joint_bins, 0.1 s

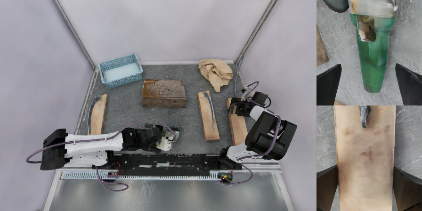R joints -32 88 42 -9 -14 -17, 303 -448 38, 60 -7 -79, -16 -99 -3, 81. L joints -74 68 38 -29 -16 34, 134 73 87, 40 -40 -83, -87 12 -48, 86. Camera -113 13 855, 49 3 -87, 1 -100 -3

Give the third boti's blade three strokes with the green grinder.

128 129 128 127 128 128 117 128 128 128 128 128 128 254
